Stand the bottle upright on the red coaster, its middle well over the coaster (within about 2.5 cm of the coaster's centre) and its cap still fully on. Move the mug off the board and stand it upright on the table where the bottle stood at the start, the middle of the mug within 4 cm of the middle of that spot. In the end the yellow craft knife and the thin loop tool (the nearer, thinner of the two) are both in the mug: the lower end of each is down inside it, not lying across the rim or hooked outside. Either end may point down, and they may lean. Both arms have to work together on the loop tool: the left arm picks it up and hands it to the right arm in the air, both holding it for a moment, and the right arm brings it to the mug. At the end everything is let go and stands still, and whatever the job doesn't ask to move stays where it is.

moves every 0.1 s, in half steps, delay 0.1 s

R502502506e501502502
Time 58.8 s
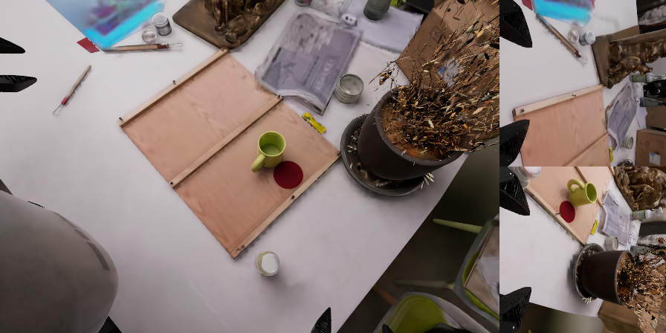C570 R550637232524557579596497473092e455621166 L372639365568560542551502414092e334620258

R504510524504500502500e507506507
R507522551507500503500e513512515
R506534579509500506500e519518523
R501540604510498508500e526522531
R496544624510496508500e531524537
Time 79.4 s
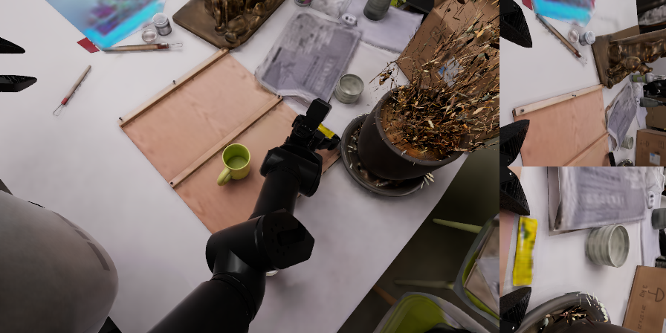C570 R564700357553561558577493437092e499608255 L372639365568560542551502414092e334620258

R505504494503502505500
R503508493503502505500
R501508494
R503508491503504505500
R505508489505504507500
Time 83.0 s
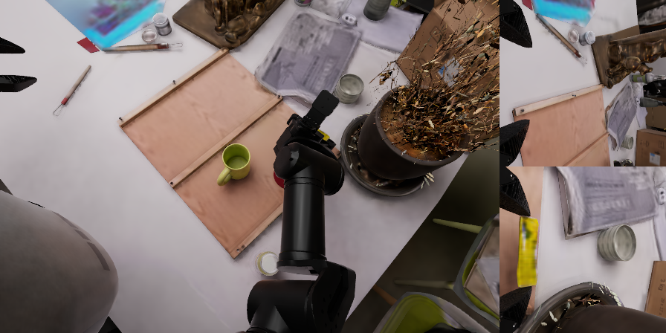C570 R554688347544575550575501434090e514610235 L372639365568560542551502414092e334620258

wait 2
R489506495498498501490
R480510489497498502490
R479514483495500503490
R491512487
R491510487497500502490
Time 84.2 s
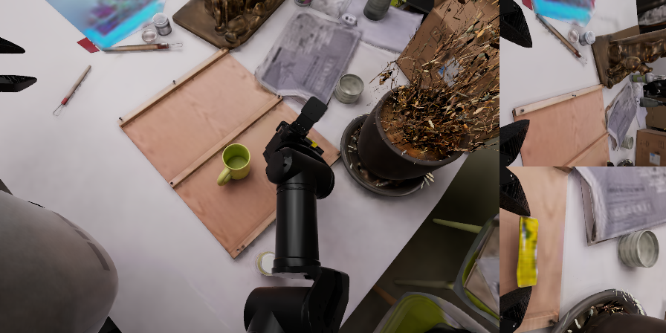C570 R545693342539579547575502434090e513612232 L372639365568560542551502414092e334620258

R485514481495500503490
R484512484495500503490
R483514483
R484516484497502502490
R483518483495502503490
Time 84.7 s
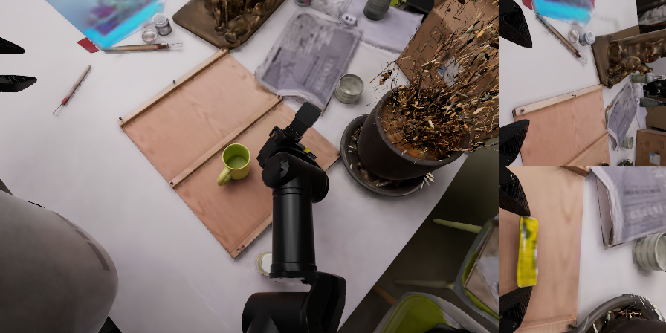C570 R540697338536582544575502434090e512614230 L372639365568560542551502414092e334620258

R486512488
R490512490
R492516489
R496512491498500501514
R499506496
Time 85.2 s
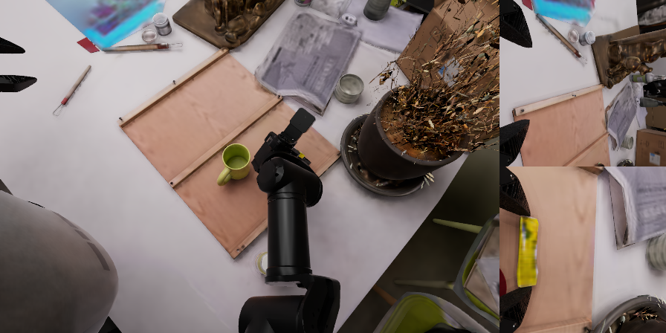C570 R537700336535583543575502434090e511615229 L372639365568560542551502414092e334620258

R500504497
R503502498
hold
hold
R502488499
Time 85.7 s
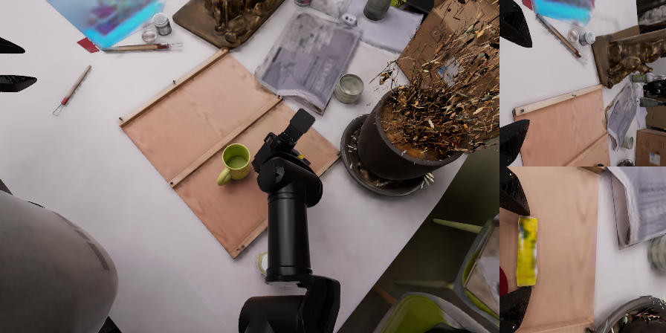C570 R537700335535584542575503434092e512615229 L372639365568560542551502414092e334620258

R502474499
R502474503497486500500
R501484504493474497500
R501490504492468496500
R498492504491466497500
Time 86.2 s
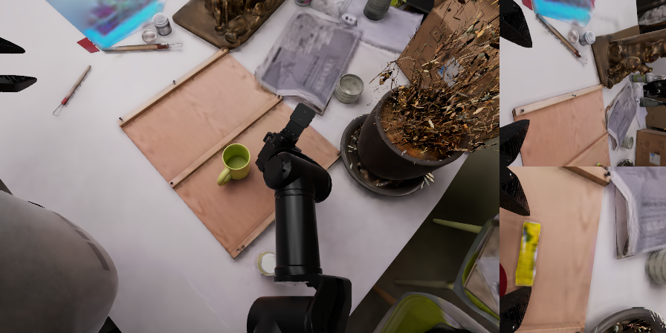C570 R535697336529585543583500444092e515611230 L372639365568560542551502414092e334620258

R502492503491466497500
R503490505491466497500
R504492502491466497500
R502492503491466497500
R502494503491466497500
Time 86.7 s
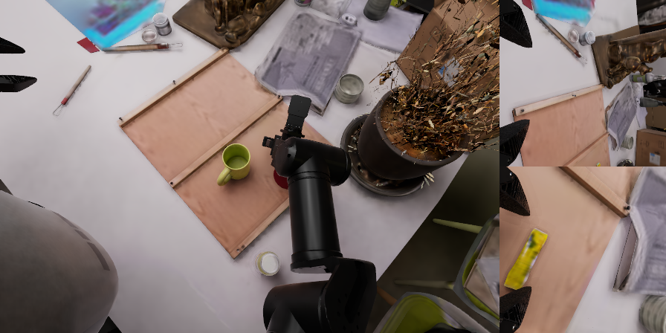C570 R533696336515589543596496474092e520603235 L372639365568560542551502414092e334620258

R501494504491464497500
R498492504491464497500
R500492503489464495500
R500494503489464495500
R500494503491466497500
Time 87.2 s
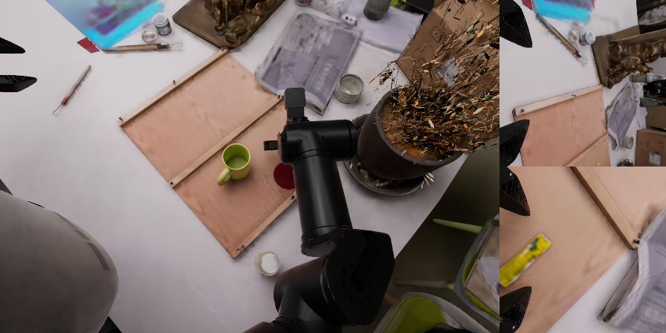C570 R531694337502593537599494511092e522594243 L372639365568560542551502414092e334620258

R501494504491466497500
R501494504491464497500
R498494504491464497500
R501494502489466495500
R501494502491466497460
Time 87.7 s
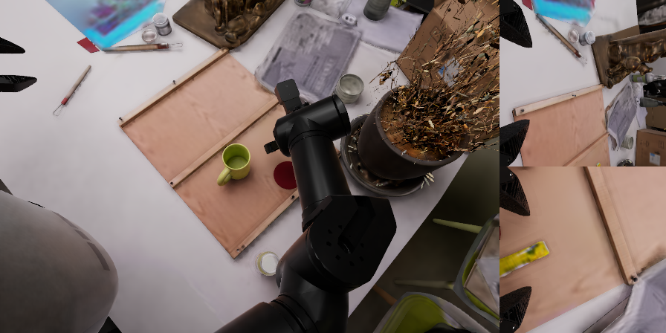C570 R530693338492596528590495542092e521588250 L372639365568560542551502414092e334620258

R500494503491464497460
R503496500489464495462
R500496503491466497479
R501496502491470497493
R503498500492472496500
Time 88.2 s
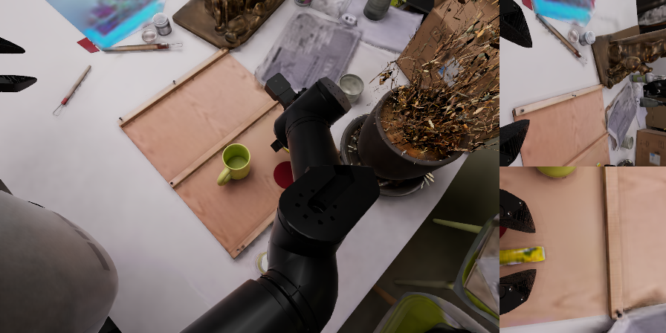C570 R528692338486598517574499567050e517585257 L372639365568560542551502414092e334620258

R501498502496484498500
R504500499
hold
hold
hold
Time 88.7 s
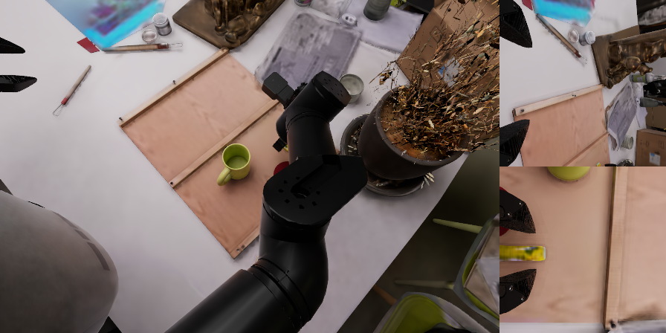C570 R528692339486598513567500574049e514585260 L372639365568560542551502414092e334620258

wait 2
R501512502500502500500
R502524503500506500500
R500530500
R500526500
R502522499
R500518500
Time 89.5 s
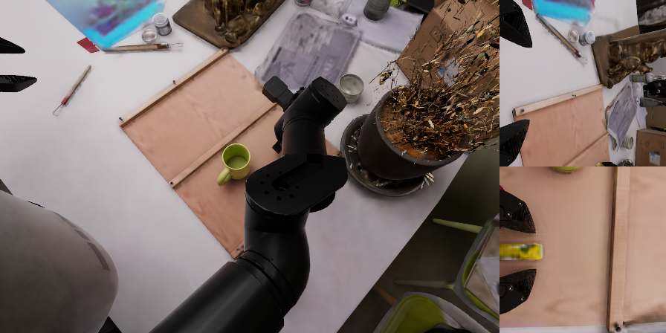C570 R529697339487598513569500573049e509589262 L372639365568560542551502414092e334620258

R499510498500502500461
R499504498500502500461
R500502500500500500470
R498504497500500500488
R498504497500500500488
